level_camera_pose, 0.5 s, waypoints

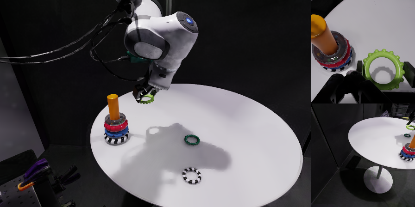R -44 317 629, -35 82 45, 77 -1 63, 66. Camera 491, 0 48 88, 100 1 0
R489579407465582545577499563066

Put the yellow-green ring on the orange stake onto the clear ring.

R467565404464582545578500563047
